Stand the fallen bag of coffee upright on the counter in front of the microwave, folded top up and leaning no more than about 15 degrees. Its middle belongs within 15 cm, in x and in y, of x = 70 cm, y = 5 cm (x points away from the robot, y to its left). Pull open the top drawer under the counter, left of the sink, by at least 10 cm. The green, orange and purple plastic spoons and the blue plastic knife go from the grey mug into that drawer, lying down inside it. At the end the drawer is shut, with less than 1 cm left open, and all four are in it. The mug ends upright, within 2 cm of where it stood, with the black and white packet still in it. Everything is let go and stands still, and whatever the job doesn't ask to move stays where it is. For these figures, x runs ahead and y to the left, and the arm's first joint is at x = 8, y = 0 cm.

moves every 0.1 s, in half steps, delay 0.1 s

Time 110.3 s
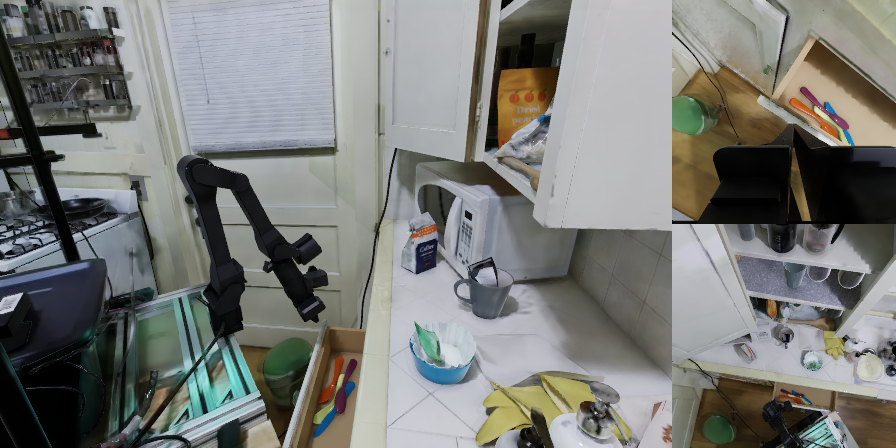C521 R480642435540591499536483408000

R492528502
R490530500
R492530502500498498500
R492530502
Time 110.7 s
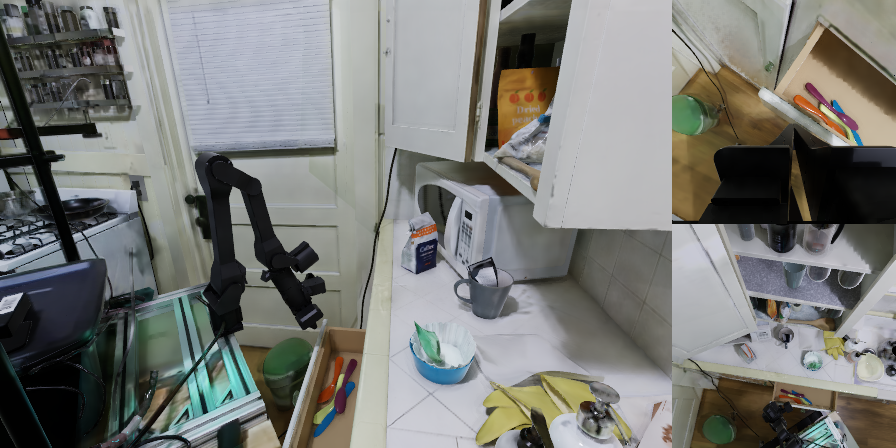C521 R478647435541591501537484409000

R492526500500498498500
R504522500504500496500
R512524497504502494500
R518524497504504494500
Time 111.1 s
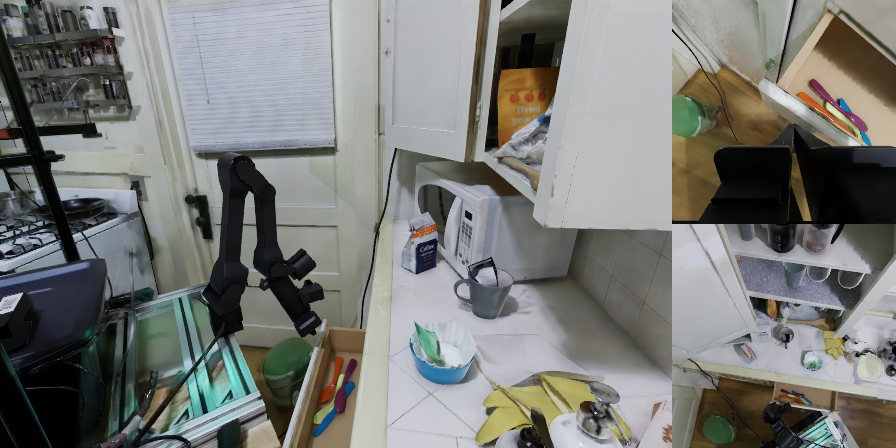C521 R479652435544590502536484408000

R510516498
R512508497502504496500
R518504497502504494500
R524502497504506492500
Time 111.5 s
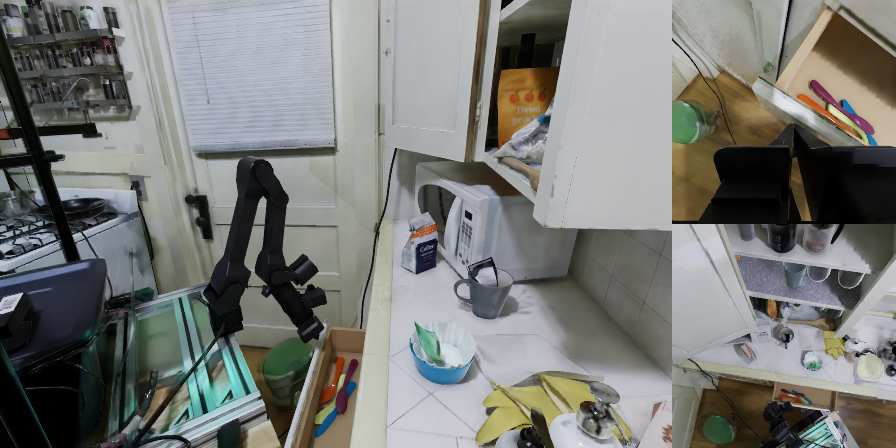C521 R481655434547588502534485407000

R528498497504508490500
R528498497504506490500
R532498495503506488500
R532498495503508486500
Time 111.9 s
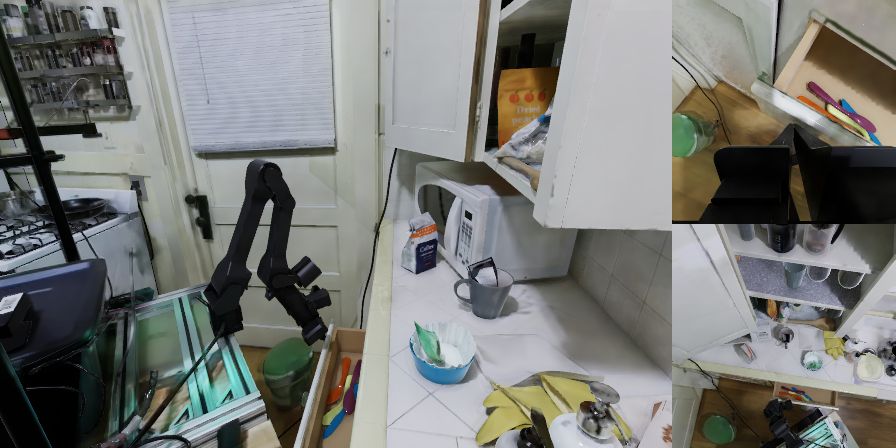C521 R485655434551586502530485406000

R534498495503508486500
R532498495505508486500
R534496495505506486500
R534498495503506486500
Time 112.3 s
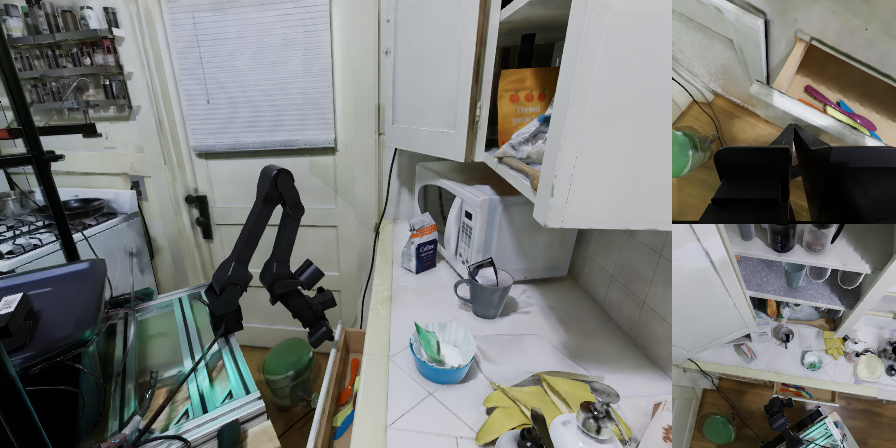C521 R492655433560580502523486404000

R534498495503508486500
R532498497503508486500
R532496495503506486500
R532496495503506486500
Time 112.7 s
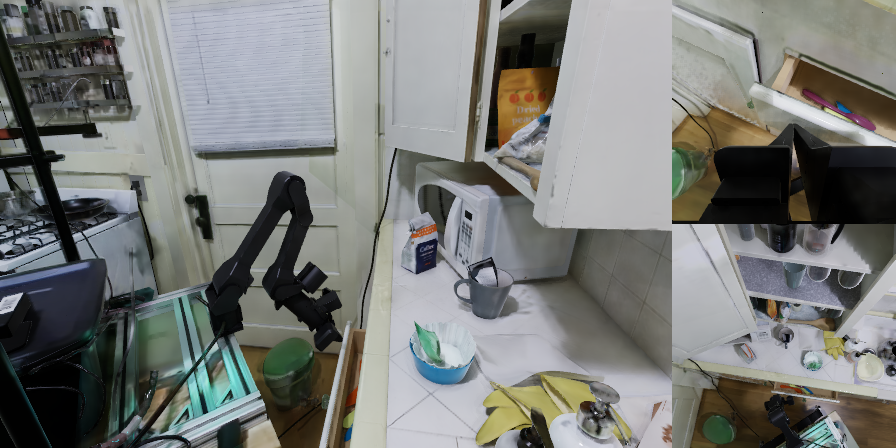C521 R498655432566575501517486403000

R530498497503506486500
R522498497504506490500
R520498497502504492500
R520498497502504492500
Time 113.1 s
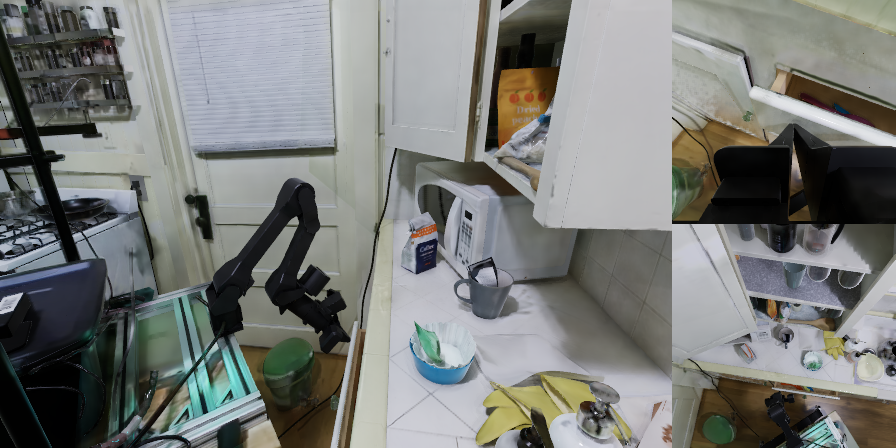C521 R502655431572570500513486402000

R522498497502504490500
R514500499502502494500
R512500497502502496500
R514498497502502494500
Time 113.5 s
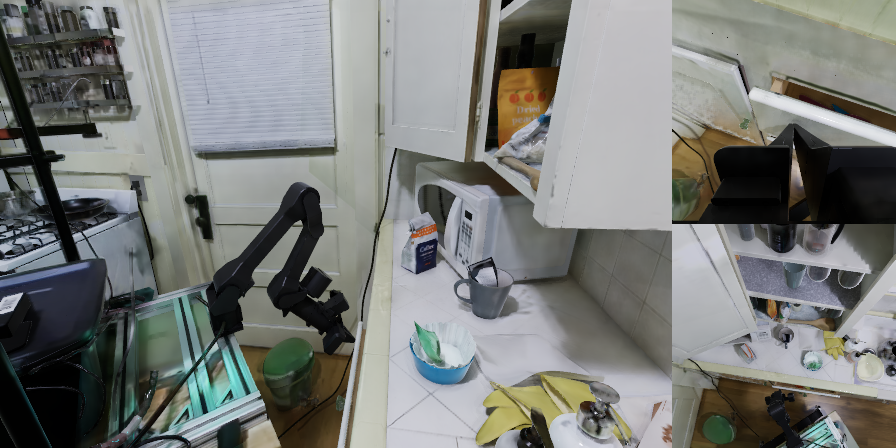C521 R505655430575567499510487401000

R516498497502504492500
R514500497500504494500
R514498499
R512500499500502496500
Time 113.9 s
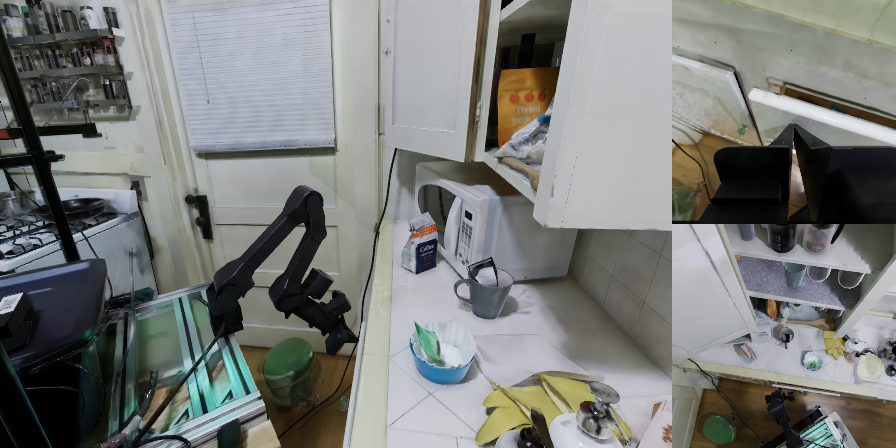C521 R508655430577564498508487401000

R510500500
R510500498502502496500
R506500500
R508500500
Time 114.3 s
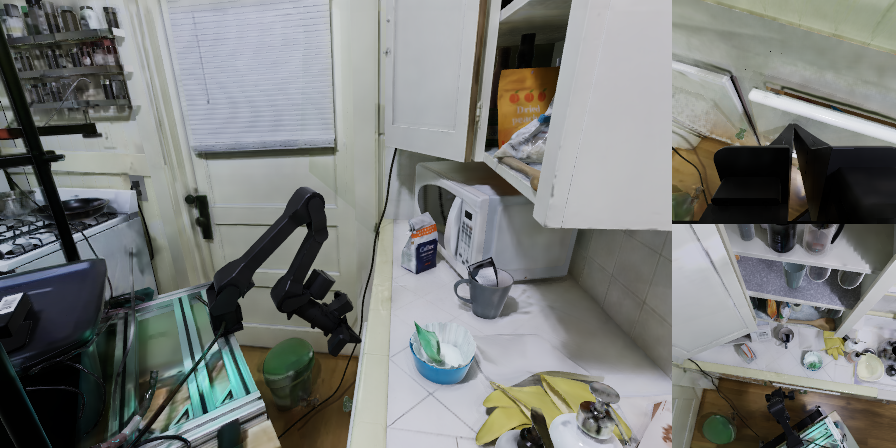C521 R509655430578562497507487401000

R510498500
R508500500500500498500
R508500500
R510500498502502498500
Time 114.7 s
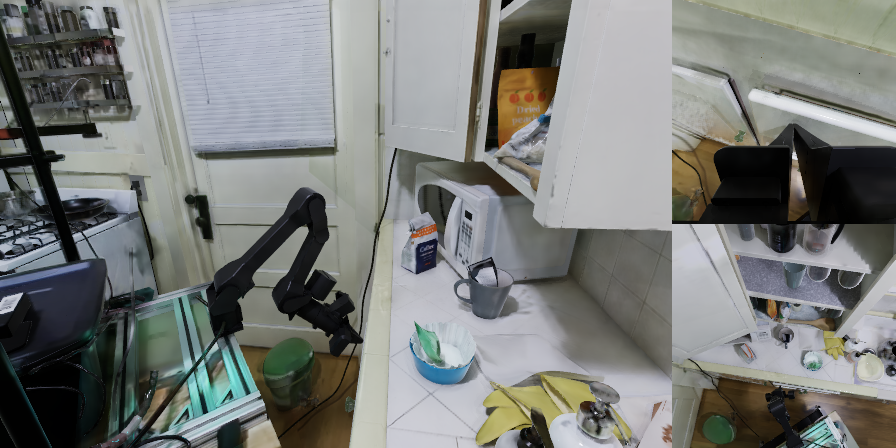C521 R510655429579561497506487401000

R508500498
R508500500
R508500500500500498500
R510500500
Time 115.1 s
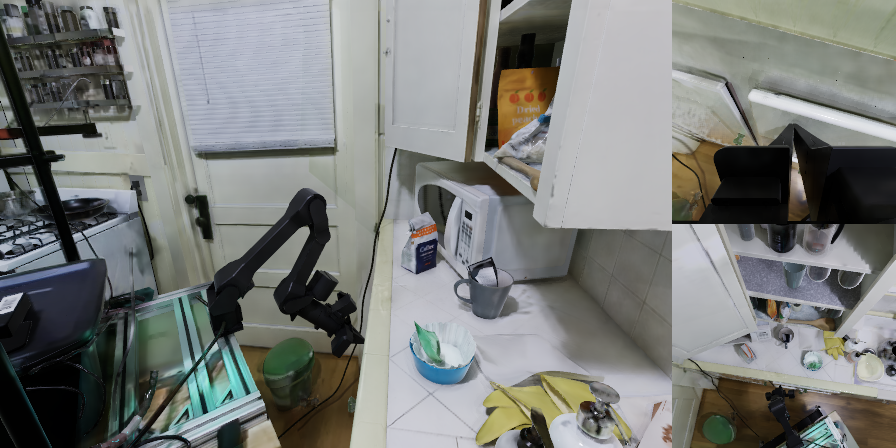C521 R512655429579561497505488401000

hold
hold
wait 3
R490496500500500502514
R480492497500502504513
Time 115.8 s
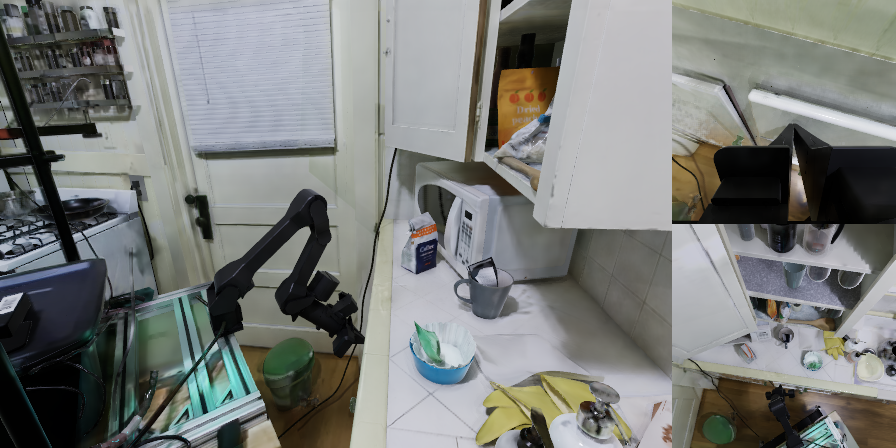C521 R513654429580560497505488401001

R478490497500502504512
R478492495498500506500
R482492497
R484496497
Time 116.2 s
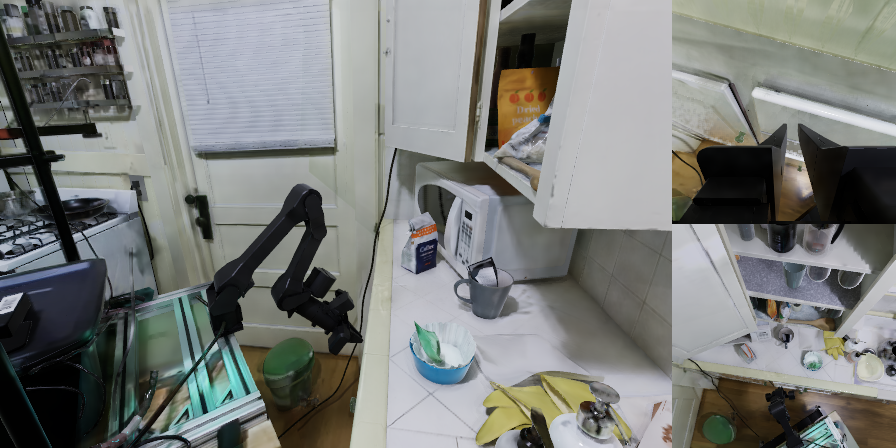C521 R509653429578563496505487401013

R486490493500502508519
R483484485499502514519
R483486485499502514508
R485486487499500512517
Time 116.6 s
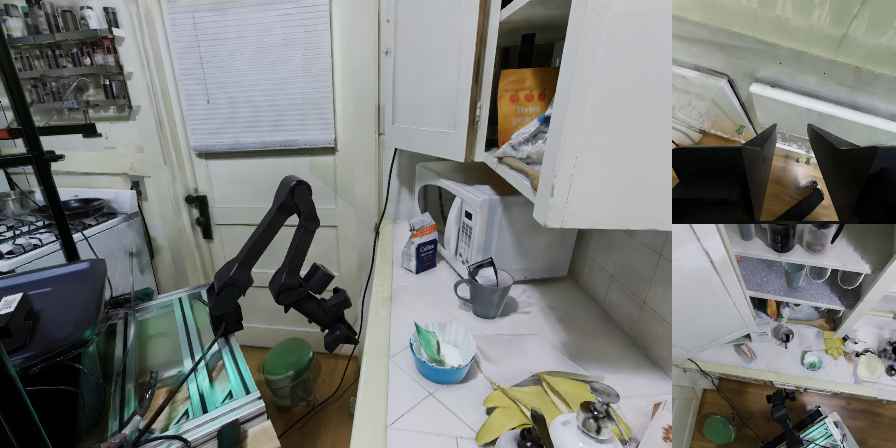C521 R506650427573568495505487401032

R483484485499500512519
R483486485501500512508
R490494492500500506500
R496498496
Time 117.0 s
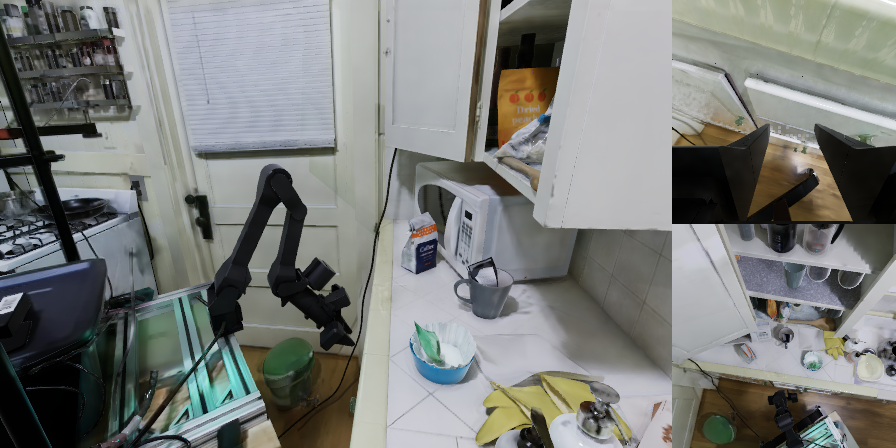C521 R503648424568573495507488401051

hold
hold
hold
hold
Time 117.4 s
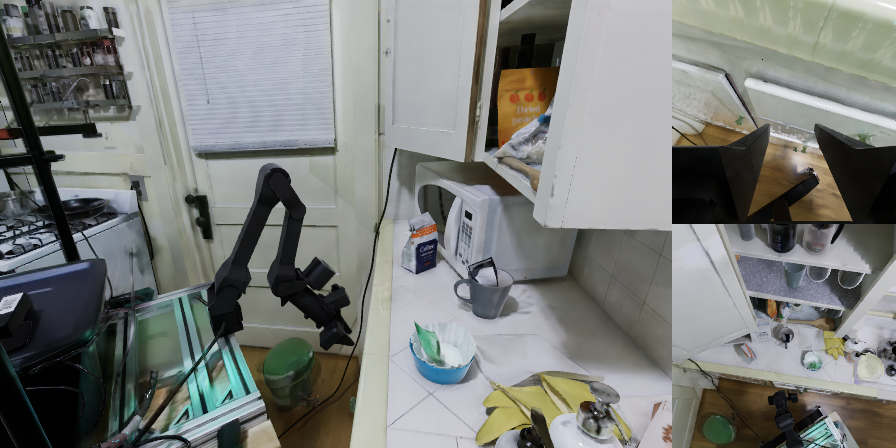C521 R503648424569573495506488401051

hold
hold
hold
hold
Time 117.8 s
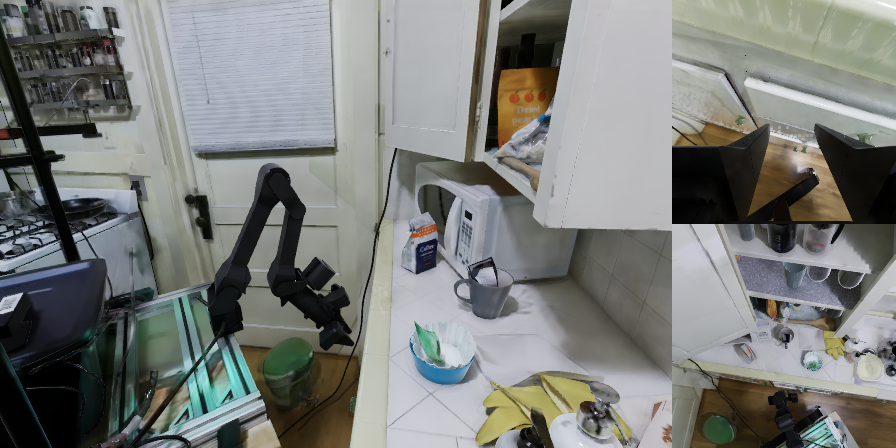C521 R503647424569573495506487401051

hold
hold
hold
hold
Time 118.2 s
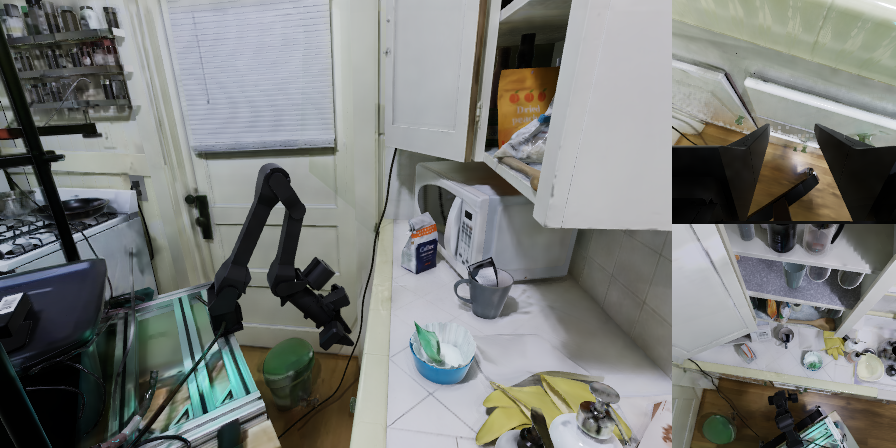C521 R503647424569573495506487401051

hold
hold
hold
hold
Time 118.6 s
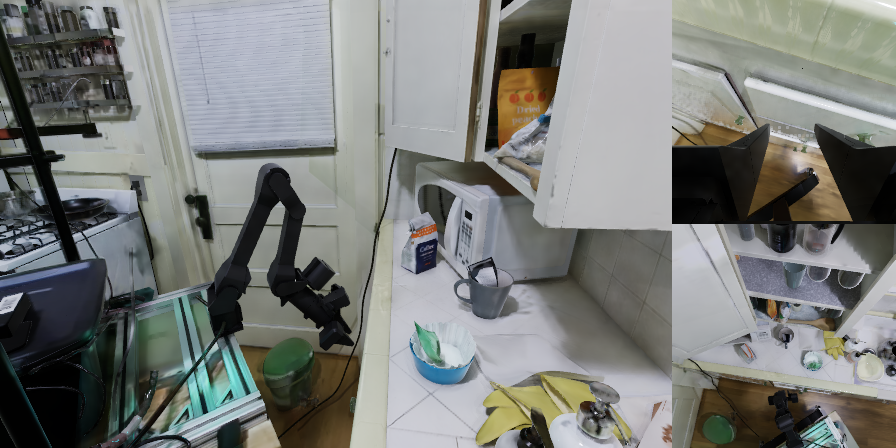C521 R503647424569573495506487401051

done
